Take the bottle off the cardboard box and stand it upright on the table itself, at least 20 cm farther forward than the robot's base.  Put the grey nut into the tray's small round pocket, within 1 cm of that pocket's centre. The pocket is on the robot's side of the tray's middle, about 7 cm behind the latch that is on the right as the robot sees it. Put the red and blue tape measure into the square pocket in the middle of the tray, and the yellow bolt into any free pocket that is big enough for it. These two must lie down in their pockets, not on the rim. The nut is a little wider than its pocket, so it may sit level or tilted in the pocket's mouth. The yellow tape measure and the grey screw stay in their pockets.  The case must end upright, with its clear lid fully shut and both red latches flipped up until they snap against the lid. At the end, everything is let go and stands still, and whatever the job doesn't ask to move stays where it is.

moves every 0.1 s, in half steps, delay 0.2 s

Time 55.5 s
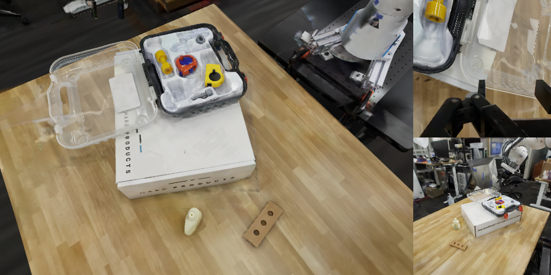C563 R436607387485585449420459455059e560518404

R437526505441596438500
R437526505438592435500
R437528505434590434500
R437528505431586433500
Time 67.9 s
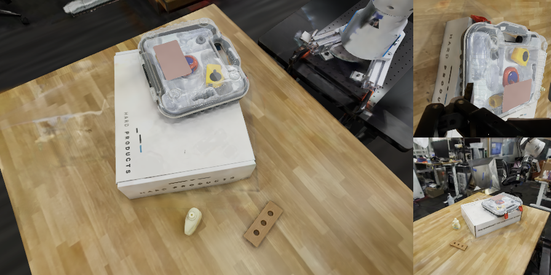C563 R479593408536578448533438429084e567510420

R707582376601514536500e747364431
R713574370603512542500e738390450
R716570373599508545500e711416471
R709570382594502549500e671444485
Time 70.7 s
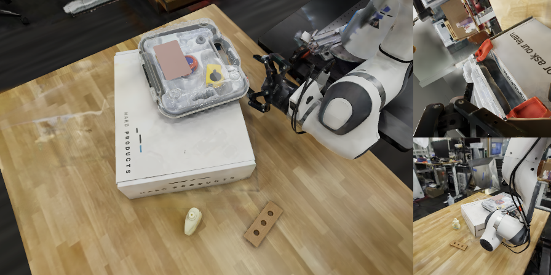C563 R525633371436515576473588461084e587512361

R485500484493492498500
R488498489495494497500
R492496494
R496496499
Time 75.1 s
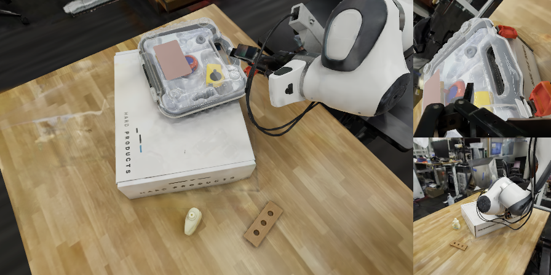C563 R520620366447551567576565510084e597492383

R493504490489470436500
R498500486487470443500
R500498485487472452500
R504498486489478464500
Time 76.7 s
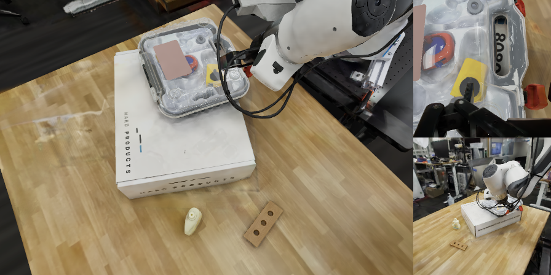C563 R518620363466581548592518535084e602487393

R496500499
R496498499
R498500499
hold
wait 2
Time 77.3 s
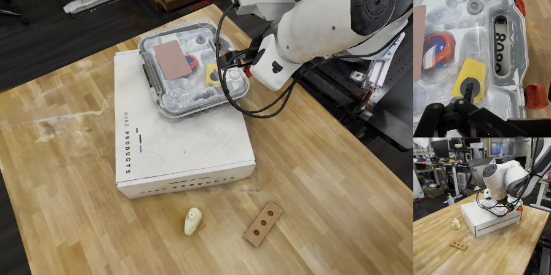C563 R518620362466581548592519534084e602487393

hold
R500500500500500500479
R500498500500500500479
R500498500500500500464
R501502502500500500473
R502504501502500499479
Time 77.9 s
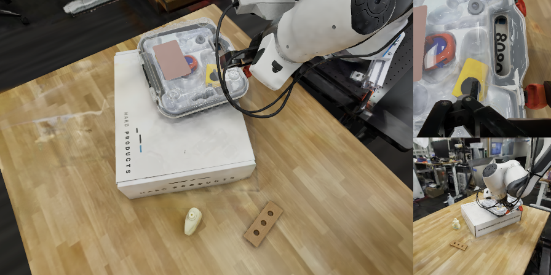C563 R517619362466581548592519534071e603487393

R503504503502500499480
R503504503502500499481
R503504503502500499481
R506506505502500499484
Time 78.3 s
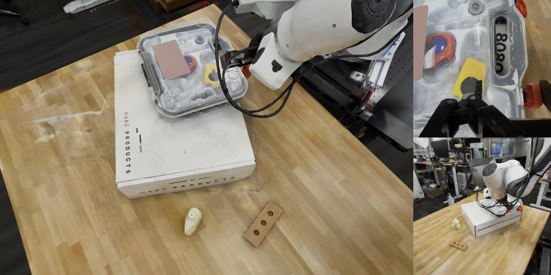C563 R517619362465581548592519534064e603487393

R506506505502500499484
R506506505502500499484
R506506505
R506506505
R506506505
R506506505
R506506505
R506506505
R506506505
R506506505
R506506505
R506506505
R506506505
R506506505
R506506505
R506506505
R506506505
R506506505
R506506505
R506506505500500500514
R506504505500500500511
R506494505500500500522
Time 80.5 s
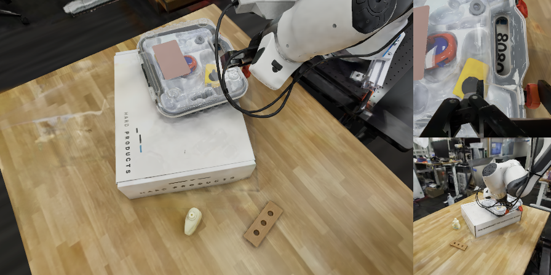C563 R517619362465581548592519535063e603487393

R501478502500500500516
R499464504500508506511
R499450511497514511507
R501448523495530525500
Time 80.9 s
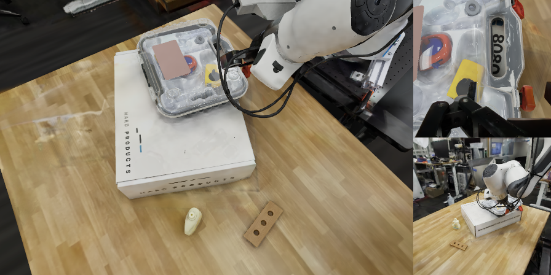C563 R518620364466580549592517535082e603487393

R503450537495546537500
R510458553494558550500
R511464562493566559500
R506470567496564568500
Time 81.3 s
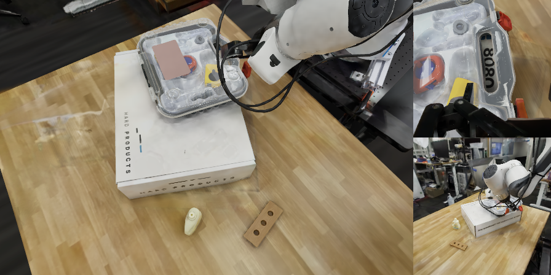C563 R520618369468577555595525520085e604487394

R502474568498562576500
R499482565500554584500
R497490559504548587500
R494502556505542591500
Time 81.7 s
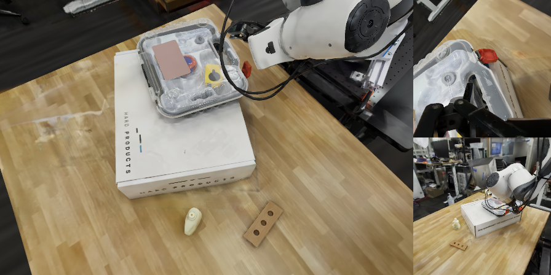C563 R524618381467566567585552491085e604487393

R491510553505538592500
R484522551504528595500
R478530551503518597500
R470544547501500598500
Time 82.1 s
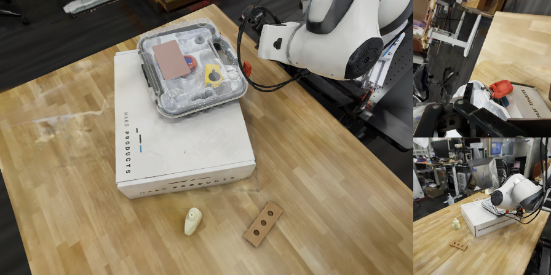C563 R526619393459546579552583479085e599489389

R465554544498486597500
R455556537499472586500
R447554533499464578500
R433538520501464556500
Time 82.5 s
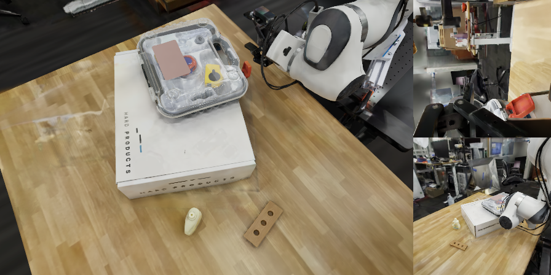C563 R525625403444521580510598481085e588498381

R425522508501466537500
R424506492498478521500
R429492480496486514500
R444486473495494510500
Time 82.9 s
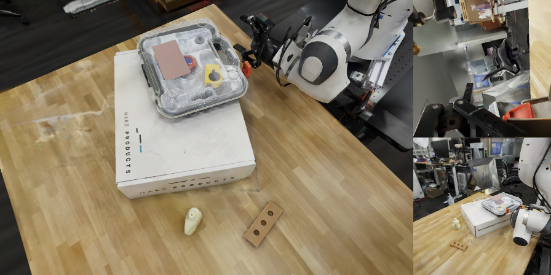C563 R519632410428502569488598484085e578511372

R459486475494496508500
R470488478495498506500
R478490482495498506500
R478490482497498505500
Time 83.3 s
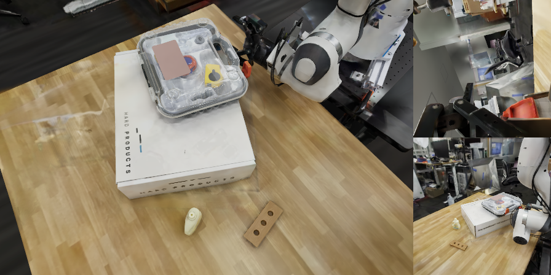C563 R514632409426500567485597483085e576512372

R478490484497498505500
R481492485
R486494490
R494496495
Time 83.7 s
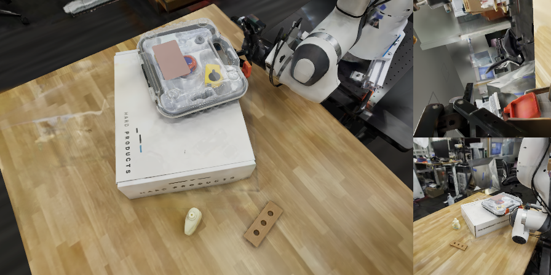C563 R512631408425500567484597482085e576512372

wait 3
R499486498
R499474498498500501500
R500474500493500504500
R502476501488500510500
R508480506477498520500
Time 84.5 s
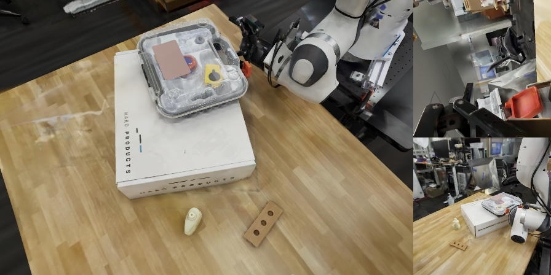C563 R511630407425499566483597482085e576512372

R511486509469498528500
R514490512465498530500
R516490512467500529500
R516486510476502516500
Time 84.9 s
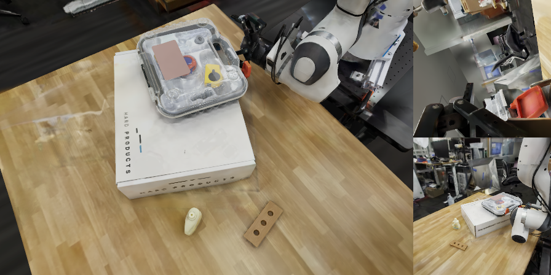C563 R512630408425499566475593473085e577511372

R516482510483506505500
R517474507494510487500
R519468507502514472500
R517460507511518455500
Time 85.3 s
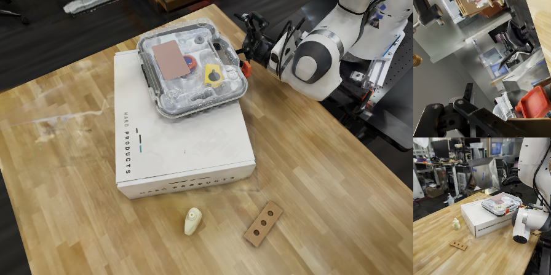C563 R513629408425500566468588464085e578510373

R517458507518520442500
R514462506519520433500
R512466507522516428500
R508474506521512425500
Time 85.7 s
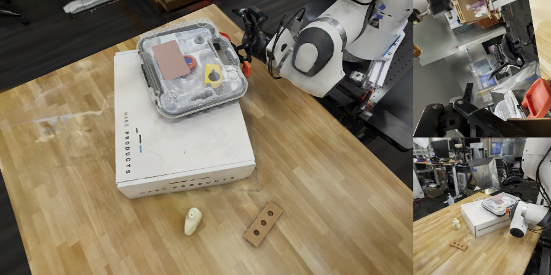C563 R513625408430507571482595473085e582504377

R506480505518508423500
R501486502516504422500
R496488499514500423500
R491490497510494424500
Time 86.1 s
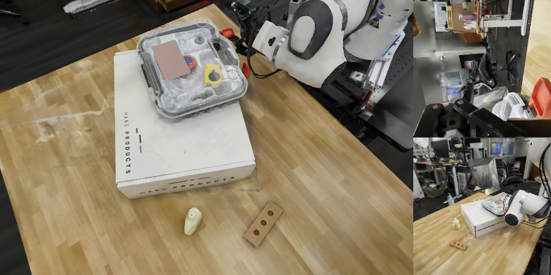C563 R511621408438520576515598487085e588496384

R488494495508490422500
R488496495506486423500
R488498493504482424500
R486498494501478427500
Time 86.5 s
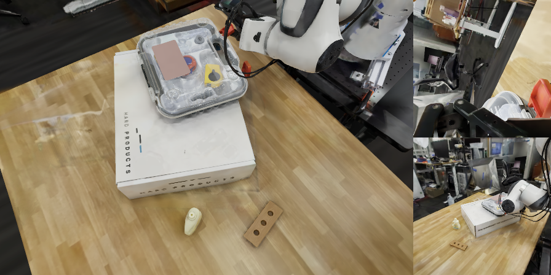C563 R509620407445535576550586497085e593492390

R486500494497474428500
R485500492493470431500
R486502488490468432500
R487500485486464435500
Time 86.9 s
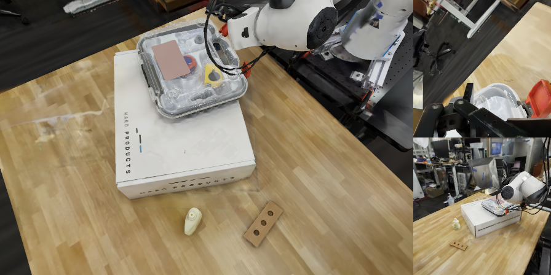C563 R506620406452551571578563507085e596489395

R486500481483462438500
R485496479482462447500
R485492479482466455500
R490492480484472467500
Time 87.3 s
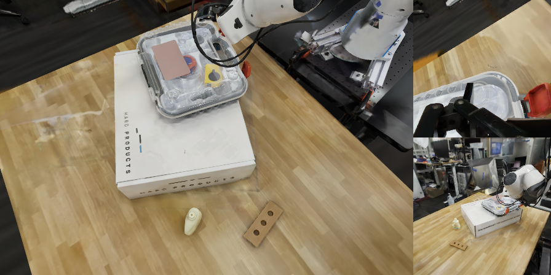C563 R503621404460569561591535521085e599487400

R493494483486480475500
R496496487489488485500
R499496490491494490500
R500498492493498496500
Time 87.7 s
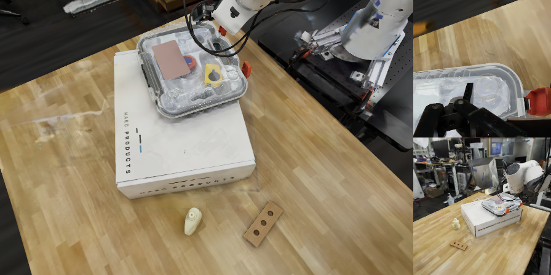C563 R501620403464578552592521533085e600487402

R502498493493500496500
R502498493493500498500
R502498493491502499500
R501496496494502500500
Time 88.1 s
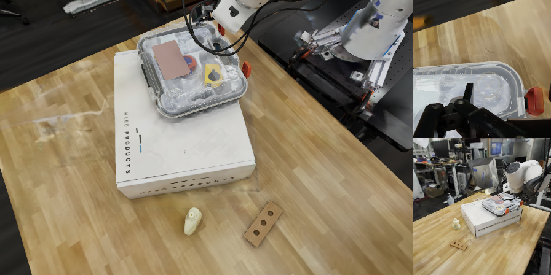C563 R501620402465579551592518535085e600486402

R501496498
hold
hold
R504502499
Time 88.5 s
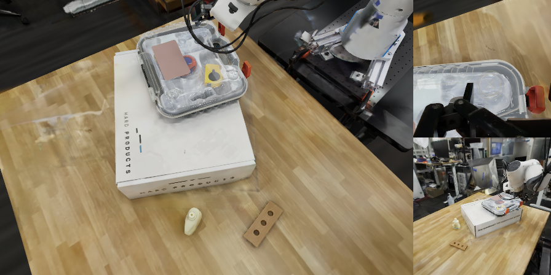C563 R501620402466580549592519534085e601486403

R504502499
R504502501
R504502501
R504502501
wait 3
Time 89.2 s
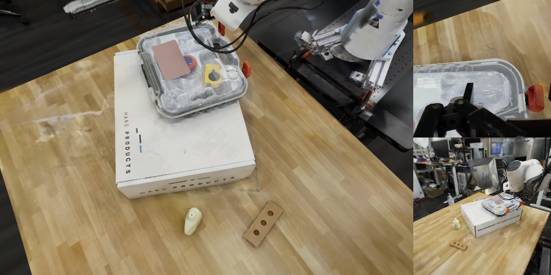C563 R501620401466580549592519534085e601486403

hold
R498496501500500500479
R498496501500500500479
R500496500500500500464
R500498500500500500473
R502502501499500498481
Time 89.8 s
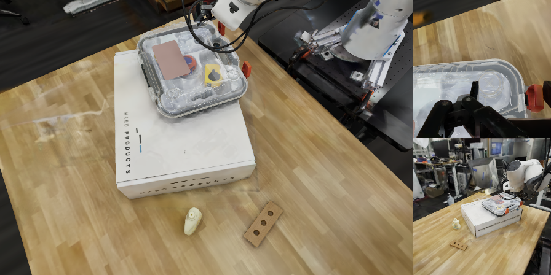C563 R501619401465580548592519534070e601486403

R502506506501500498484
R502508508501500498485
R504510507501502498490
R502510508501502498491
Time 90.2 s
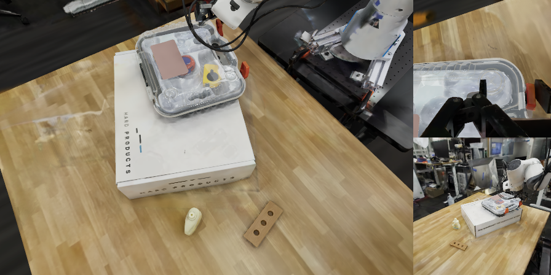C563 R501618400464580548592520534056e602486403

R502510508501502498491
R502510508
R502510508
R502510508
R502510508
R502510508
R502510508
R502510508
R502510508
R502510508
R502510508
R502510508
R502510508
R502510508
R502510508
R502510508
R502510508
R502510508
R502508508501502498518
R502508508501502498518
R502496508501502498530
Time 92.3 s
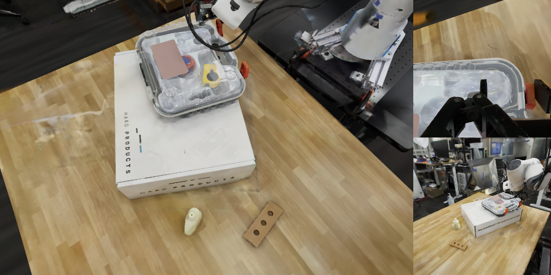C563 R501618401465580548592520534055e602486403

R499482502502500499521
R494456494501498502513
R492432481
R496396459500496506500
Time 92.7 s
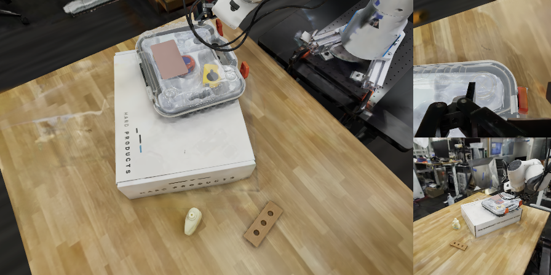C563 R503620403468581549593517533083e602486403

R502364439502496508500
R508348424502496508500
R512346417503494510500
R510370430501494510500
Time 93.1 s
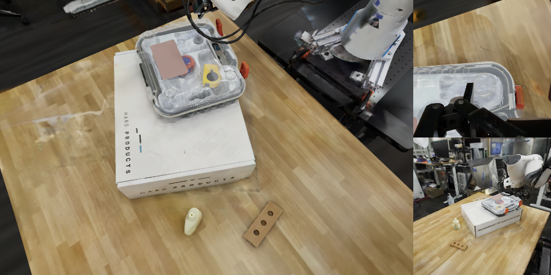C563 R504612400470582549594516532085e607484404

R508394445500496508500
R502426466500496506500
R497448476502496506500
R494460479502496506500
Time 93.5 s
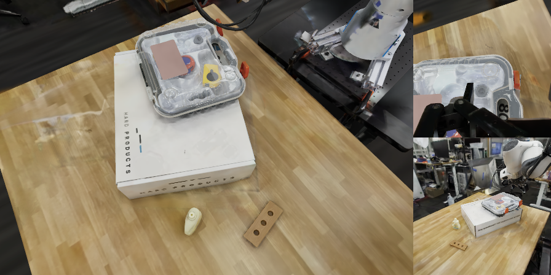C563 R506598393469582548593517532085e617482405

R494466479502496506500
R493466477500496506500
R491466478500496508500
R494468479500498506500
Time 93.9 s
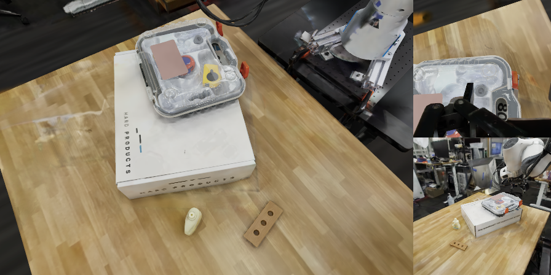C563 R506596392469582549593516533085e619482406

R496474487
R498484494
R500496500
hold
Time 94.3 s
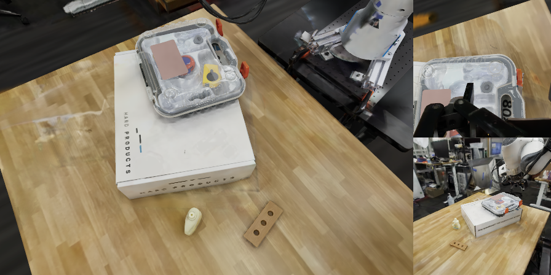C563 R505592390466581548592519534085e620482406

R501506502
R501506502
R501506502
R501506502
R501506502
R501506502
R498506501
R498504501
R498504501
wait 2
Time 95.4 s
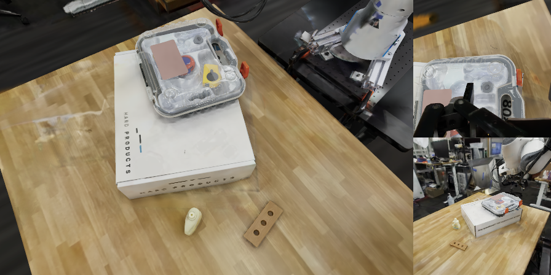C563 R506592390466581548592519534085e621482406

hold
hold
hold
hold
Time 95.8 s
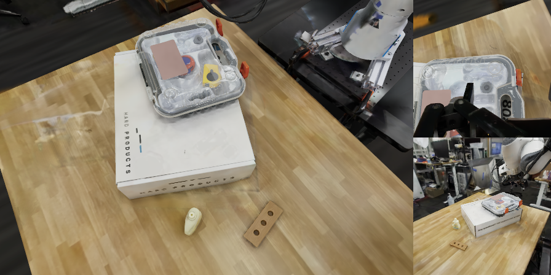C563 R506592390466581548592519533085e621482406

hold
hold
hold
hold
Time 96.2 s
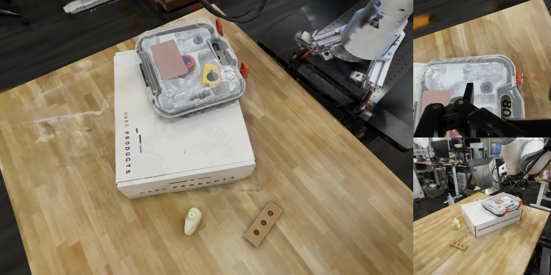C563 R506592390466581548592519533085e621482406

hold
hold
hold
hold
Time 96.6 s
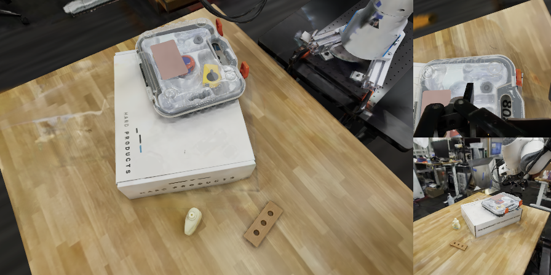C563 R506592390466581548592519533085e621482406

done
